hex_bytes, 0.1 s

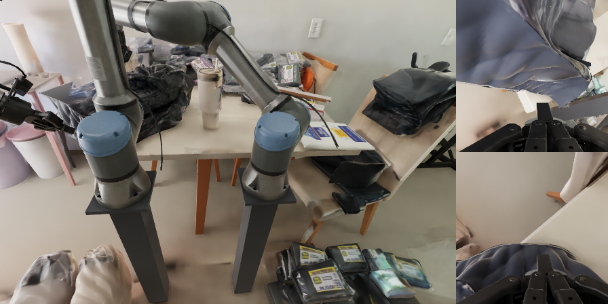R -498 308 1056, -5 100 3, 55 0 83, 0. L -513 390 611, 62 67 40, 78 -52 -35, 0. Camera 497, 3 59 80, 100 -6 0

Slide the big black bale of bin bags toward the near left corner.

7FE800815800800800FEC8017FC809800800800FF9
